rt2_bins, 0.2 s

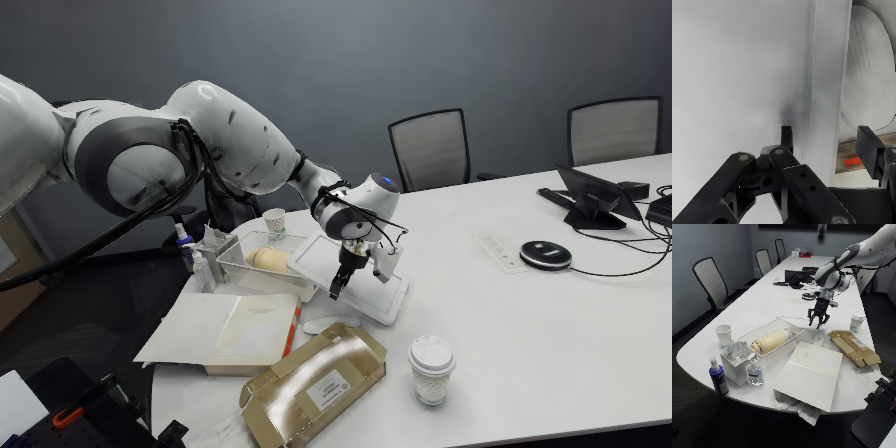R 676 -106 86, -7 42 -91, -99 -14 2, 50. Camera 118 -520 653, 72 51 -47, 52 -85 -12

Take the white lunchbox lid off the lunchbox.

0 128 128 128 130 128 128 225
